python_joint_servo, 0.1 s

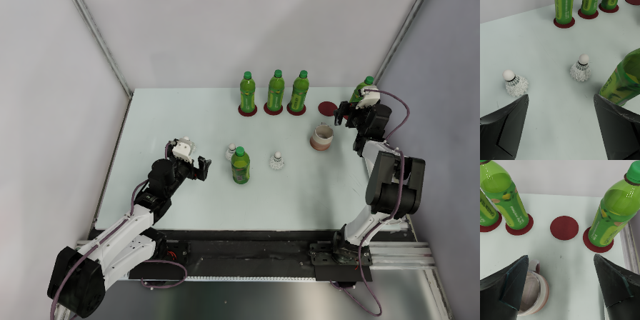R joints -15 98 54 30 -20 -4, 492 -376 168, 97 10 -22, 10 -99 -1, 86. L joints -24 49 19 18 0 0, 291 177 165, 89 -40 -21, -41 -91 0, 85. Camera -178 4 939, 51 3 -86, 1 -100 -2
right.servo_j([-0.261, 1.711, 0.941, 0.530, -0.356, -0.072])
right.gripper.move(0.086)
left.servo_j([-0.411, 0.853, 0.329, 0.307, 0.000, 0.003])
left.gripper.move(0.085)

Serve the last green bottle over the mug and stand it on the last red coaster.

right.servo_j([-0.235, 1.609, 0.820, 0.545, -0.525, -0.121])
right.gripper.move(0.085)
left.servo_j([-0.378, 0.866, 0.375, 0.274, -0.003, 0.003])
left.gripper.move(0.086)
